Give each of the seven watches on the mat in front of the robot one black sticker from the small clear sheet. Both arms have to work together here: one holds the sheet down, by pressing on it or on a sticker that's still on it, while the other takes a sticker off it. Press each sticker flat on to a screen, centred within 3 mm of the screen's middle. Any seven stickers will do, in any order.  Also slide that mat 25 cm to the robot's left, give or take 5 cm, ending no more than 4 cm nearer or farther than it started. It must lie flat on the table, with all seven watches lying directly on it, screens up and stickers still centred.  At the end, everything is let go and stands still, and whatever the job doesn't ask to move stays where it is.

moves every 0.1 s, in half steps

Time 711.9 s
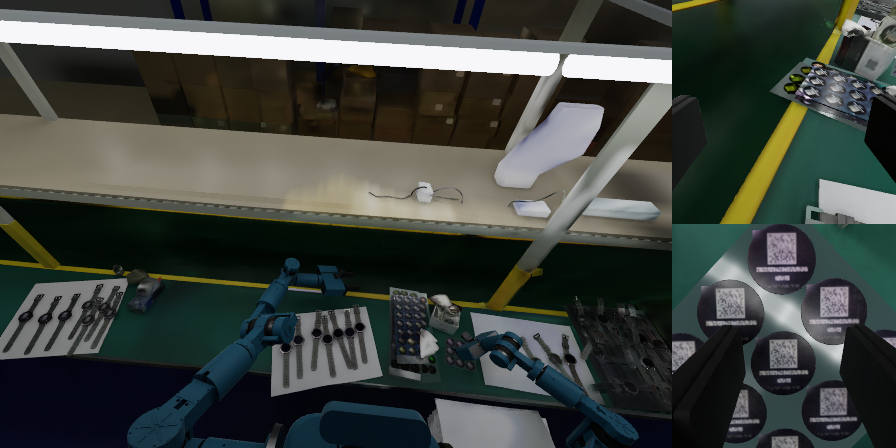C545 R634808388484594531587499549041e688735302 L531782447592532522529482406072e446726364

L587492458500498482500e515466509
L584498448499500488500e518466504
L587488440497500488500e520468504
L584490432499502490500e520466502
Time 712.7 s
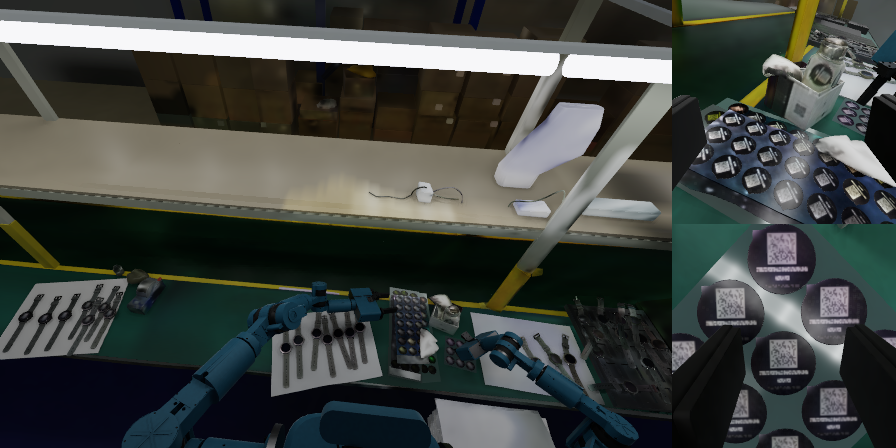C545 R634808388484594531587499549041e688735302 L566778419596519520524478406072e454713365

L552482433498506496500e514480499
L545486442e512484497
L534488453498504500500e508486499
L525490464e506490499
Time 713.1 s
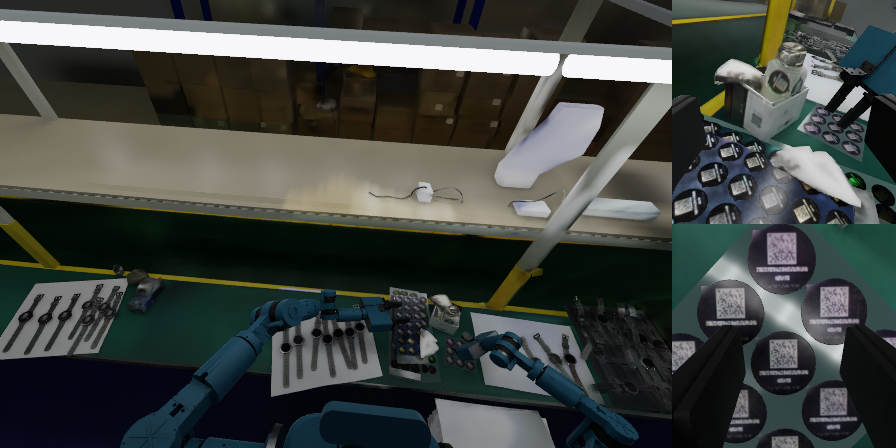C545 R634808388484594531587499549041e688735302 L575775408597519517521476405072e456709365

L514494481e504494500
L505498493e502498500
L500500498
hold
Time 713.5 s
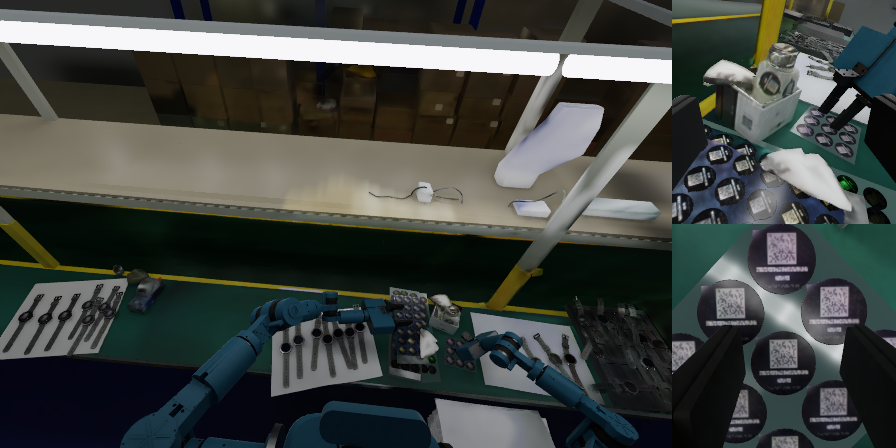C545 R634808388484594531587499549041e688735302 L576775406597518516521476405072e456709364

hold
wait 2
L507504485502504500500
L511510471504506500500
L521522442506510501500
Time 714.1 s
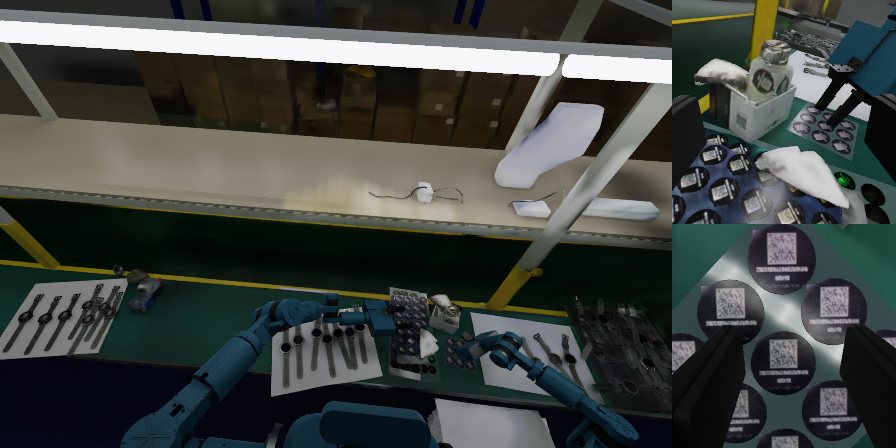C545 R634808388484594531587499549041e688734302 L577776402597519514518479404072e457710364

Re507478509 L529532419508514501500
Re507474511 L535538401510518501500
R506500501 L539542390512520501500e512542481
R500510496 L542542388512520501500e508552479
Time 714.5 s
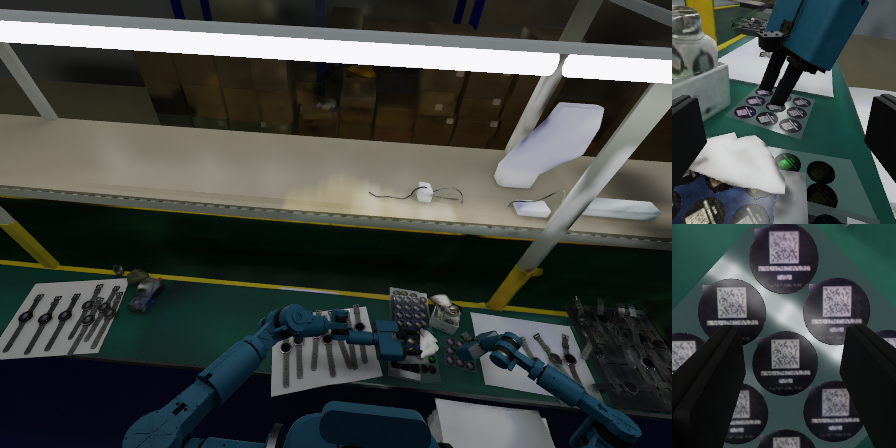C545 R633809388484594531587499549041e688732303 L586785380598519501503489401072e460717360

R495516492 L543538390510518501500
R495520494 L541538390510518501500
R498520496 L541540390510516501500
R498516498e503482510 L542540408508508501500
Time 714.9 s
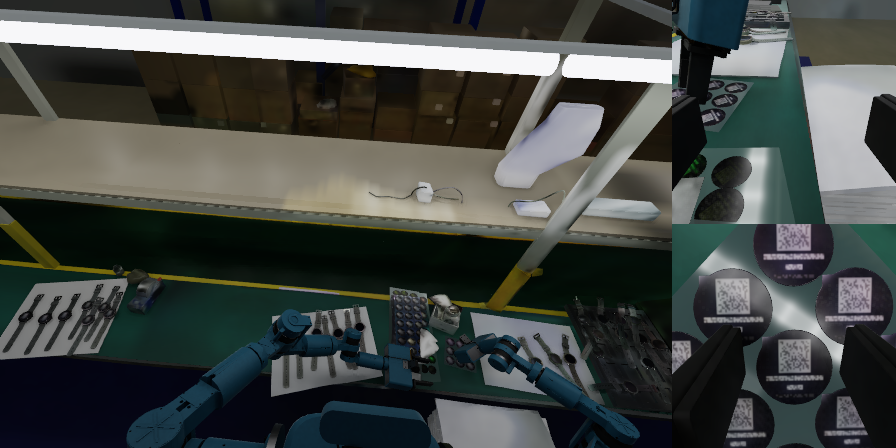C545 R632812387484594531587499549041e688733302 L594794357597521491491498400072e462730354

R500512500e505478514 L542540426506502503500
R504504502 L542542448503490508500
L543544466501480510500
L530534477499488506500
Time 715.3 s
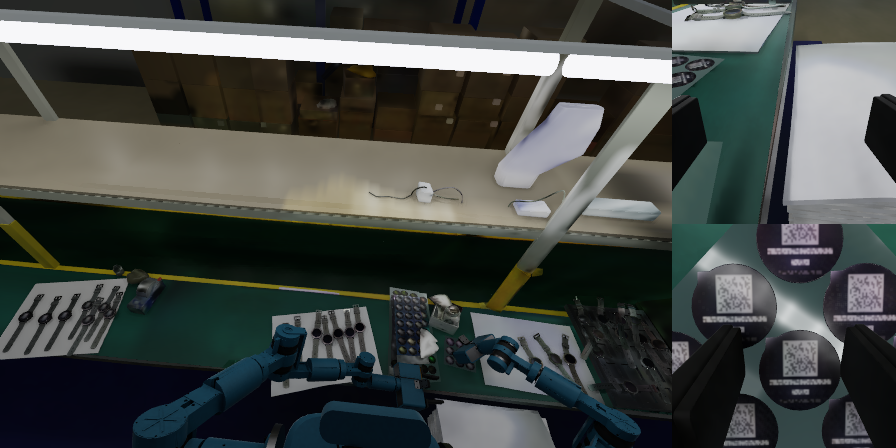C545 R632813387484594531587499549041e689732303 L603804346596528499499500400072e464744344

L519522486498494500500
L512520495
Re505480510 L508522495
Re505480510 L504512498
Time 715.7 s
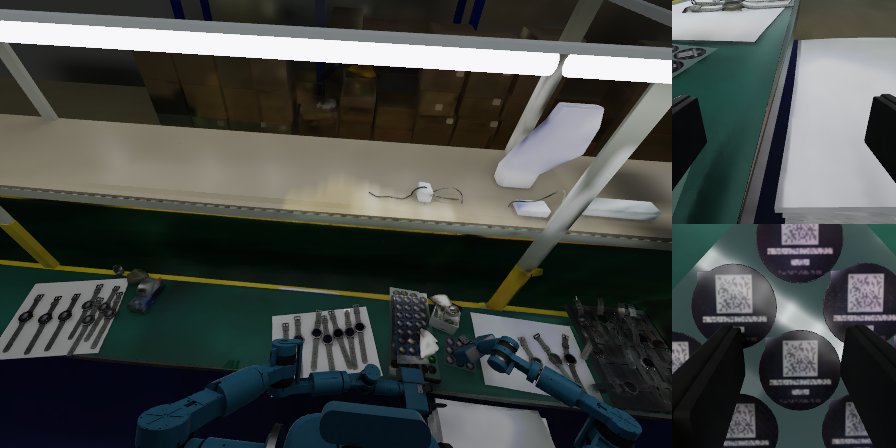C545 R632813387484594531587499549041e689731304 L605808346596528501501500400072e465751336

L502504498
hold
hold
hold
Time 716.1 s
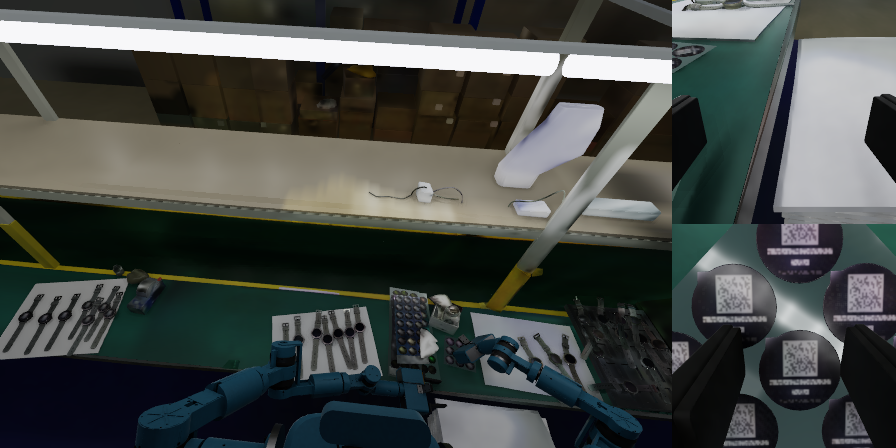C545 R632813387484594531587499549041e689730304 L605808346596528501501500400072e465752335

hold
R500502498498500500483
R500500498498500500483
R502500500500500500492
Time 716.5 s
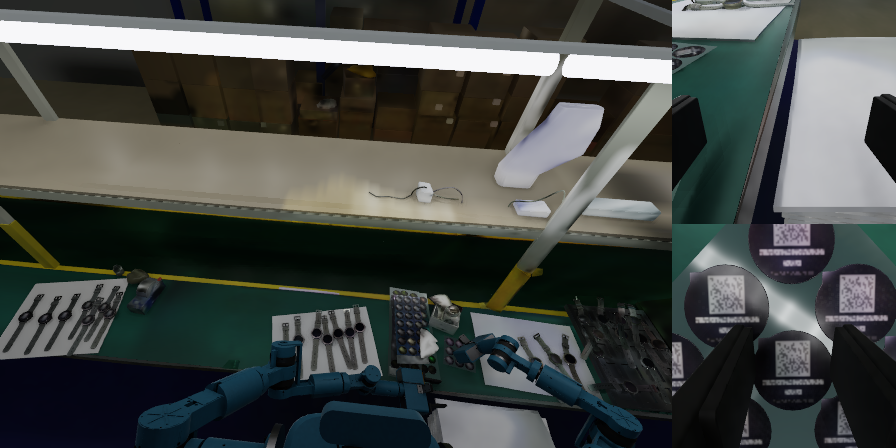C545 R632813387484594531587499549032e689730304 L605808346596528501501500400072e465752335

R500502500500500500492
R500500500498500500492
R497498492
R493498487
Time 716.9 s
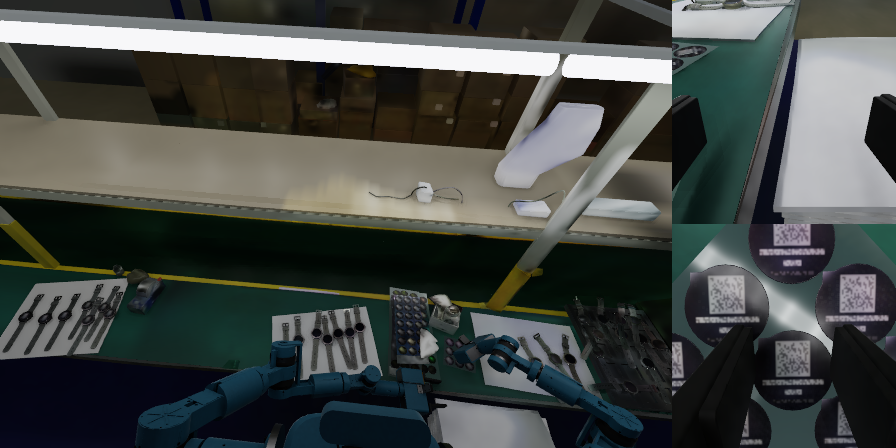C545 R632813386484594530587499549032e689729304 L605808346596528501501500400072e465752335

R486500477
R482500474
R481502472
R481502470
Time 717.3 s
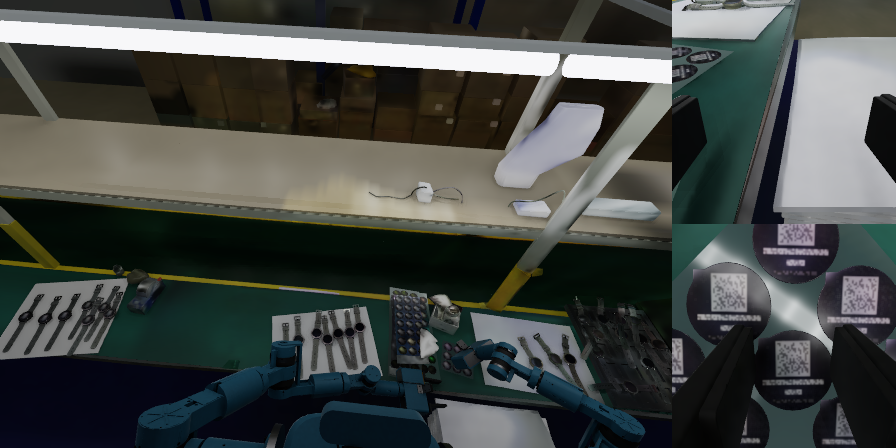C545 R628813381484594530587499549032e690730302 L605808346596528501501500400072e465752335

R481502470
R481500470
R481500470
R483502471
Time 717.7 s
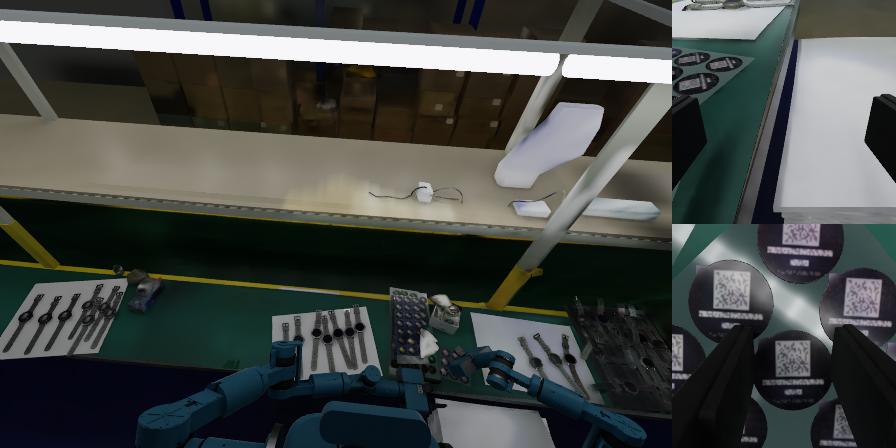C545 R624813375484594530587499549032e690732300 L605808346596528501501500400072e465752335

R481502472
R481502470
R486502475
R488502481e497516488
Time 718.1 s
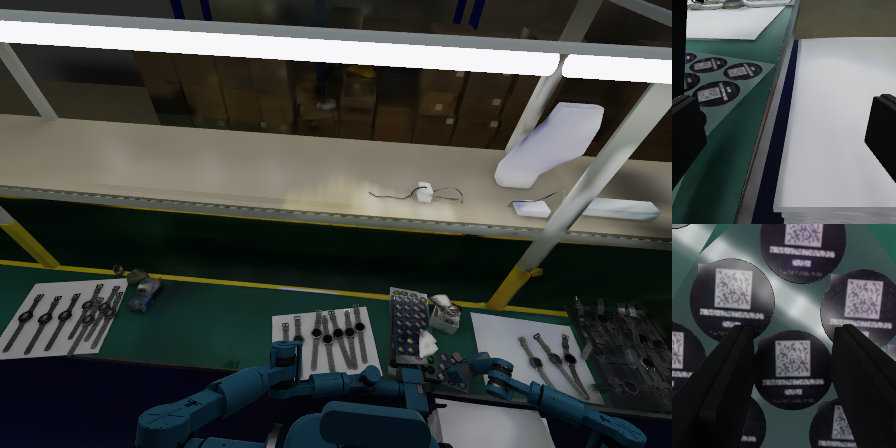C545 R621813370484594531587499549032e690733298 L605808346596528501501500400072e465752335

R493500491e497512492
R496502496
hold
hold
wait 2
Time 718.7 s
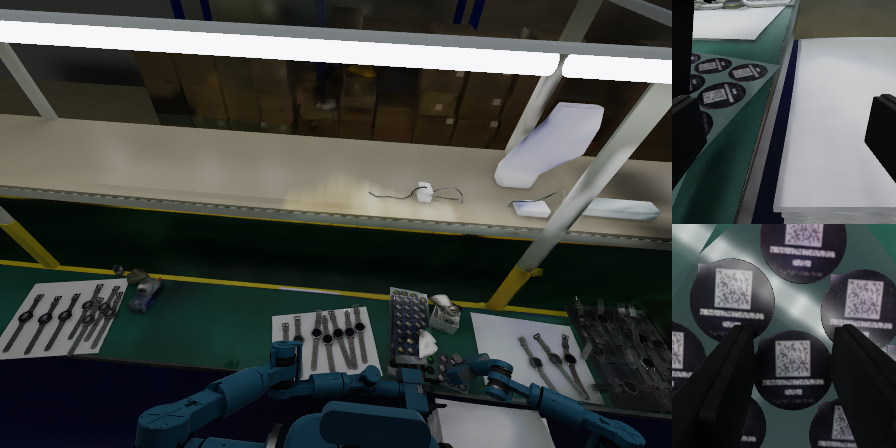C545 R621813369484594531587499549032e690735297 L605808346596528501501500400072e466753335

R500500498500500500514 L501506508
R500500498500500500506 L499512514
L499516510
L500516504
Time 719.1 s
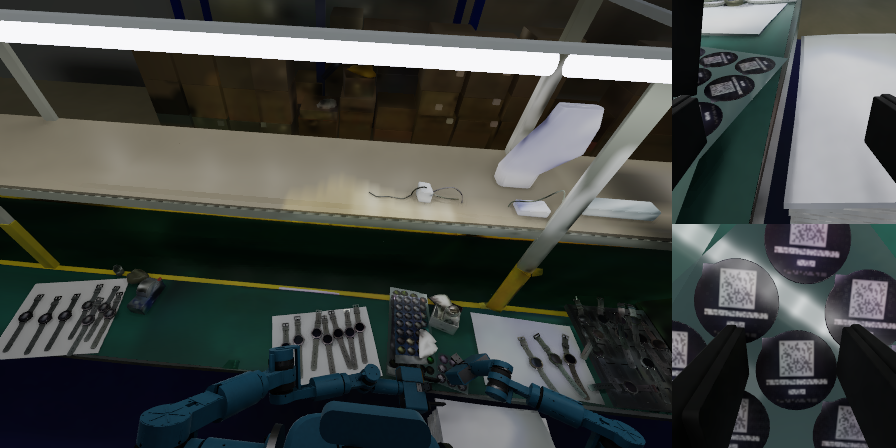C545 R620813368484594530587499549038e690735297 L605811348596528501501501400072e467755331

R500486500 L500512502
R500472500 L498512500
R505468514500502500500 L498508500
R510472523498506498500
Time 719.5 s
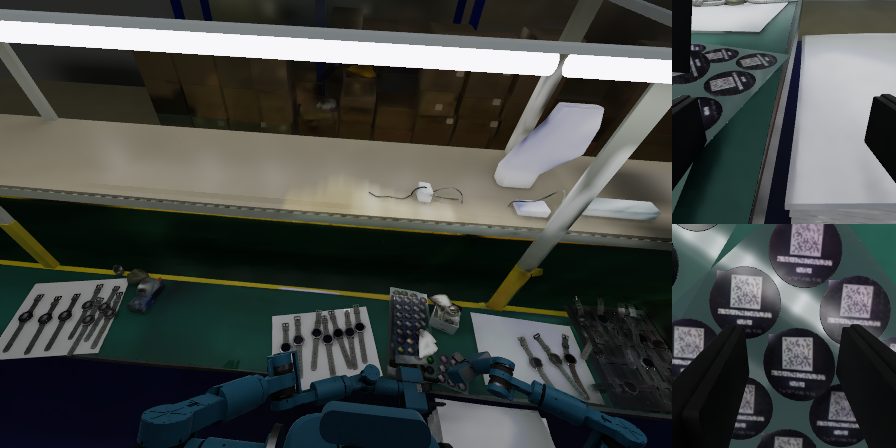C545 R621809369485595529588500548038e690733299 L606811348596527501501501400072e467757328

R513486539496510496500e482508528
R515498553494512497500e473516535
R505512534496506498500
R501522514
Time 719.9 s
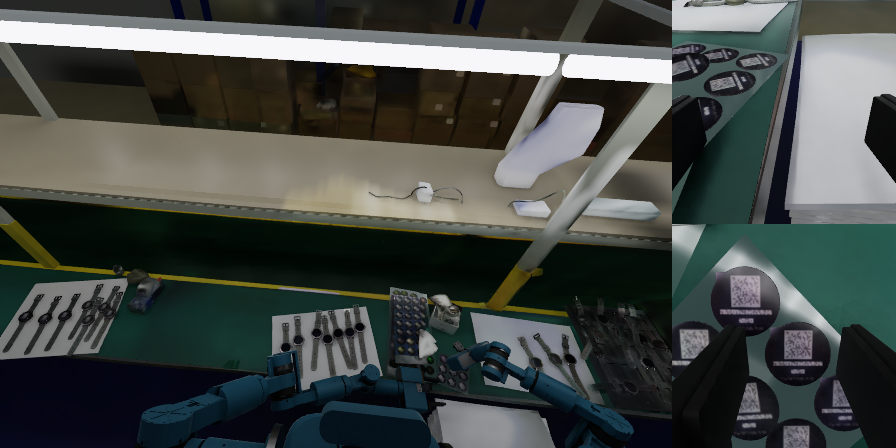C545 R624809377488596527591499542038e686735304 L606811348596527501501501400072e467757328

R502520502
R500512500
R500506500
hold
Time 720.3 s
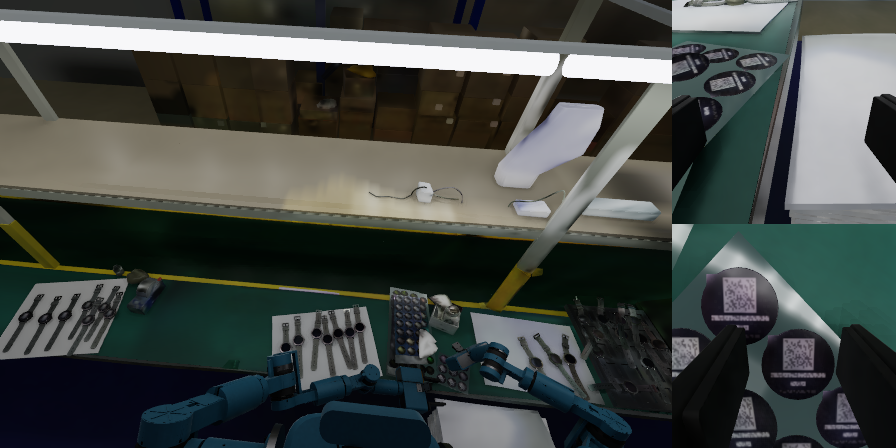C545 R624811377488596527591499542038e686735304 L606811348596527501501501400072e467757328

hold
hold
R500486500500502500471
R500472500500502500471
R494480482500500500484
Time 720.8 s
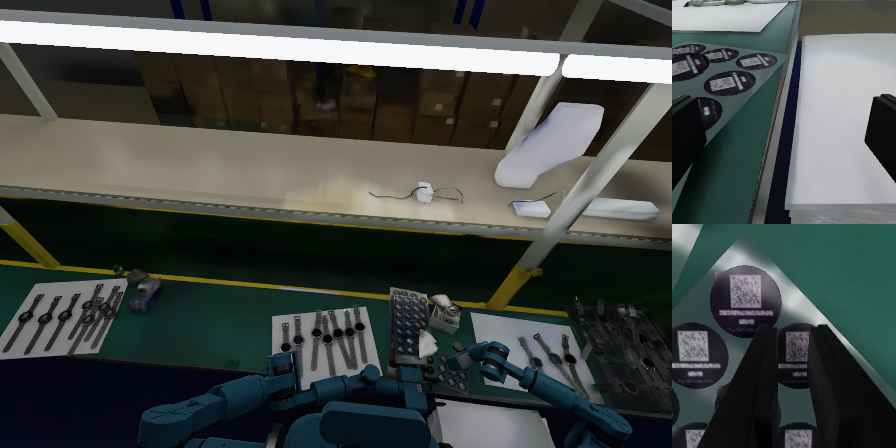C545 R623809376489596527591499542011e686735304 L606811348596527501501501400072e467757328

R491490465
R488500459
R488508459e500526472
R494518476e496528476
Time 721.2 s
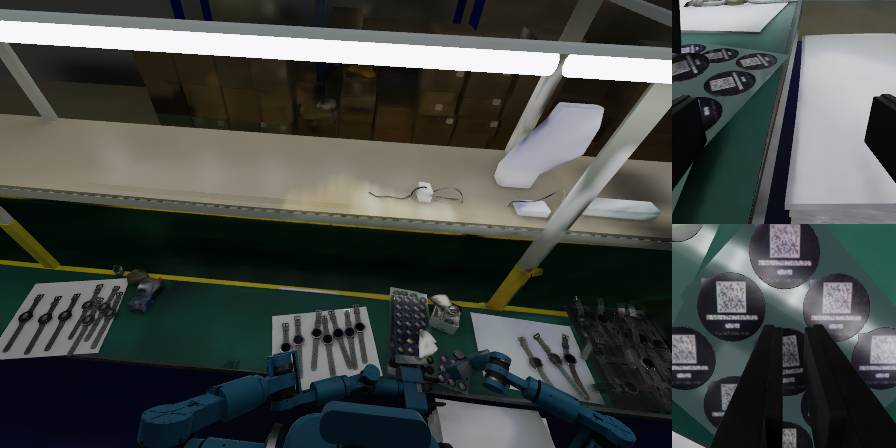C545 R621809369489596527591499542009e687737300 L606811348596527501501501400072e467757328

R495526492
R500520498
R500514500
R500512500
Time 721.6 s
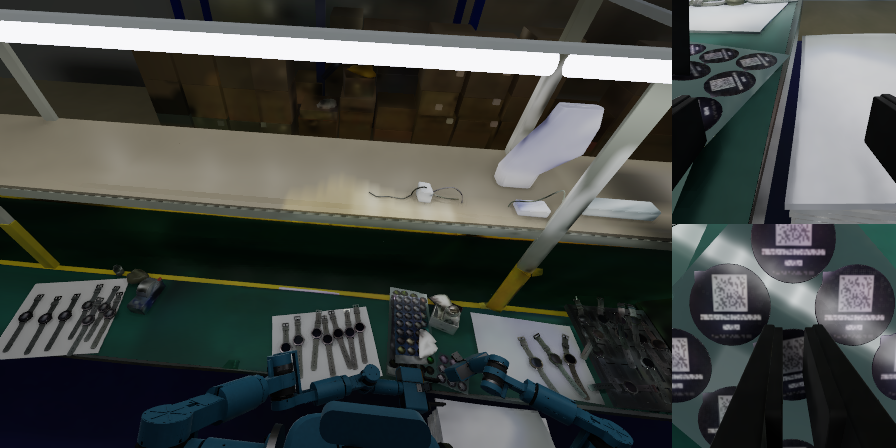C545 R621812369489596527591499542009e686740299 L606811348596527501501501400072e467757328

R500514498
R502508500
Re497510494
Re495510494
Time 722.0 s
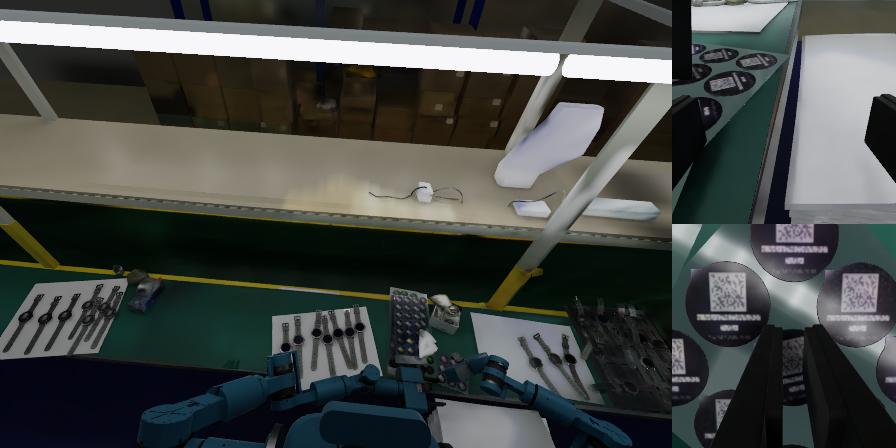C545 R621813369488596527591499542009e686741298 L606811348596527501501500400072e467757328

hold
hold
hold
R500492500
R500480500
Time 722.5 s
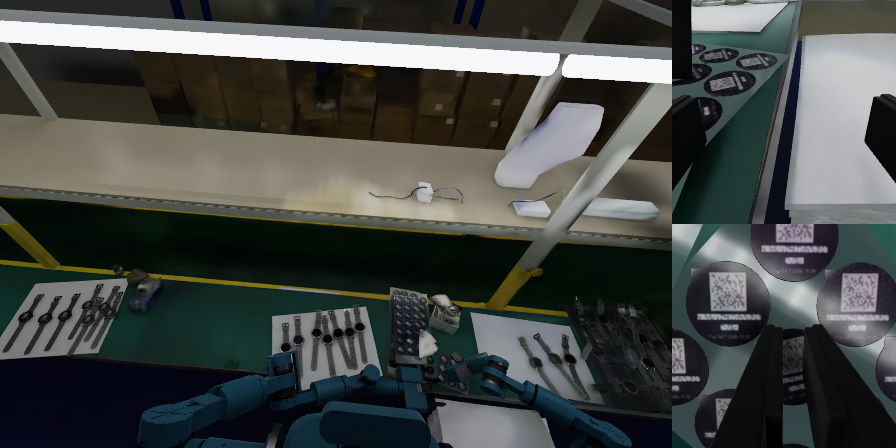C545 R621812368489596527591499542009e686741298 L606811348596527501501500400072e467757328

R503472512500500500532
R508470523500500502532
R513480539500500500519
R518492549
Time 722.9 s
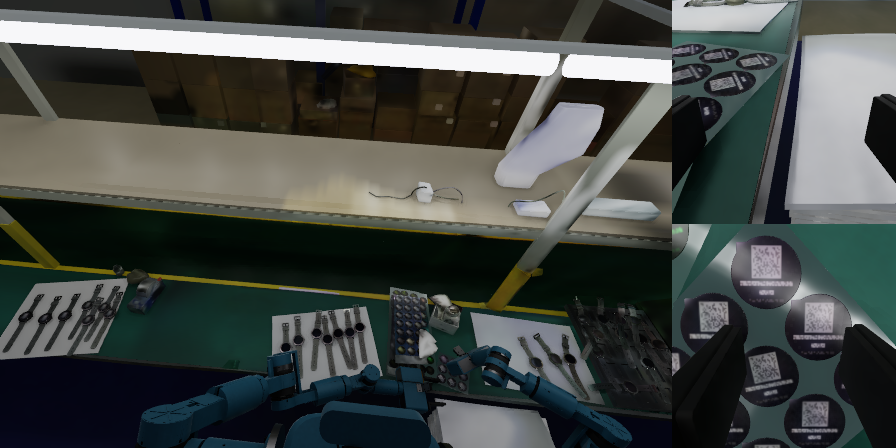C545 R623808374489596526591499542040e686738301 L606811348596527501501500400072e467757328

R511506533
R503518516
R500516504
R500512500
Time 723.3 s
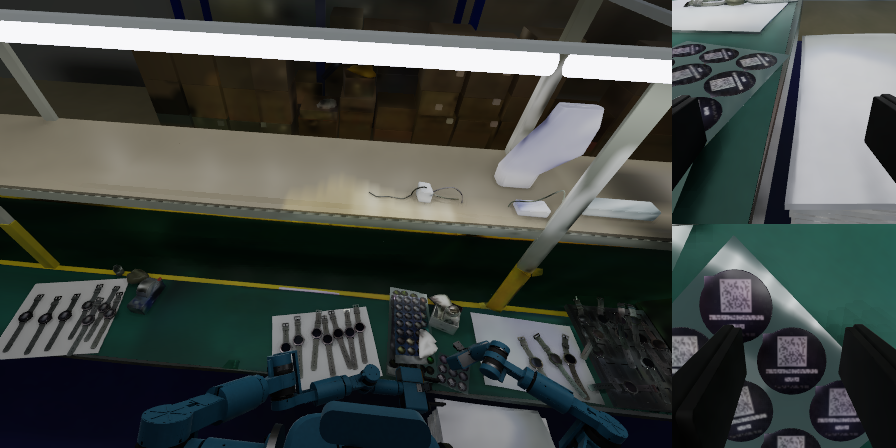C545 R624810378489596527591499542040e685738303 L606811348596527501501500400072e467757328

R500506500
hold
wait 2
R502510500
R502518498
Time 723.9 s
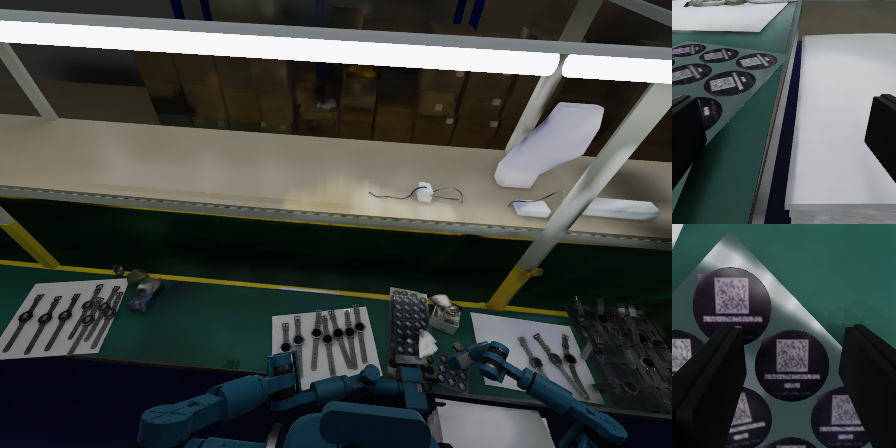C545 R624812378489596527591499542040e685739303 L606811348596527501501500400072e467757328

R502516496
R500512498
R500506500500500500483
R500502500500500500483e504492502
